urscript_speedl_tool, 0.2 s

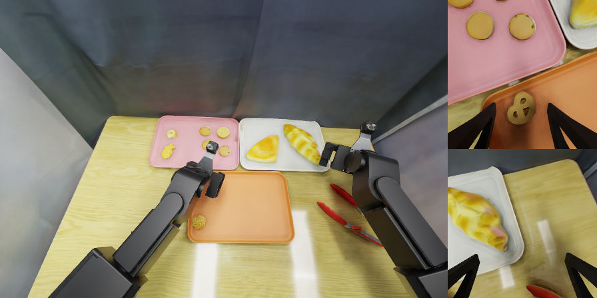R 358 519 273, 18 81 55, 95 0 -32, 99. L -35 570 233, 21 86 46, 92 -1 -40, 60. Base. Camera 615, 1 86 50, 100 -2 0

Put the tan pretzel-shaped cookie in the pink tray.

speedl(in_tool([0.000, 0.000, 0.000, 0.00, 0.00, 0.00]), a=5) # right
rq_move(0) # right
speedl(in_tool([0.001, -0.008, 0.010, 0.02, 0.04, -0.01]), a=5) # left
rq_move(100) # left
set_base([0.000, 0.000, 0.00])
